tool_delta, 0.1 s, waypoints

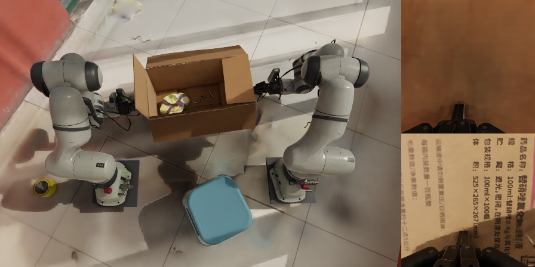R 260 1189 611, -100 1 -6, 1 100 0, 0. L -286 1191 520, 99 0 13, 0 -100 0, 0. Camera 1335, -1 96 29, 100 1 0

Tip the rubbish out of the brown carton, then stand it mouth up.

R494472515500497499500 L498530513499499500500
